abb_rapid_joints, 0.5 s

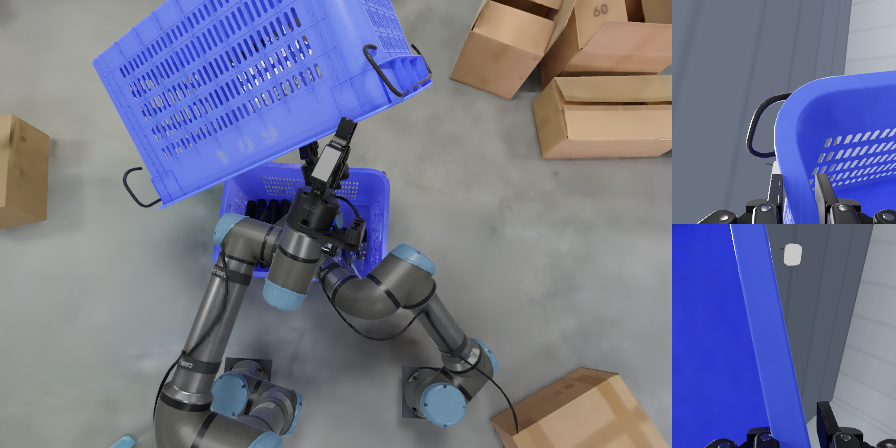R joints -44 -144 -65 70 71 55, 727 121 651, 75 26 61, 65 -10 -75, 25. L joints -105 -89 -85 26 84 89, 490 0 1044, 78 -35 52, 50 -16 -85, 24. Camera 194 1 1549, 27 2 -96, 4 -100 -1
T_ROB_R: MoveAbsJ [-44.2,-144.0,-65.2,69.8,70.9,54.9], vmax, fine, tool0;
T_ROB_R: g_MoveTo 24.7;
T_ROB_L: MoveAbsJ [-105.4,-89.1,-85.1,26.4,84.5,88.7], vmax, fine, tool0;
T_ROB_L: g_MoveTo 24.3;

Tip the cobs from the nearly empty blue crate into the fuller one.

T_ROB_R: MoveAbsJ [-40.4,-133.1,-82.4,65.1,61.7,53.3], vmax, fine, tool0;
T_ROB_R: g_MoveTo 0.0;
T_ROB_L: MoveAbsJ [-96.8,-88.3,-76.7,9.7,76.2,75.4], vmax, fine, tool0;
T_ROB_L: g_MoveTo 0.3;
